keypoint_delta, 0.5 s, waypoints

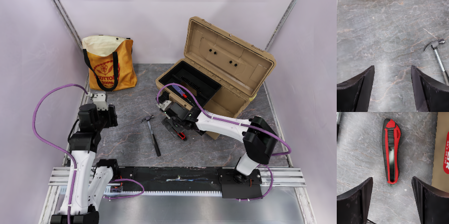R 20 860 391, -30 86 41, 71 -9 70, 65. L -295 744 398, 0 55 83, 100 0 0, 56. Camera 954, -2 87 49, 100 3 0

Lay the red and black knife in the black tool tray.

R504526502499502495503500503 L500498500504499501495499501
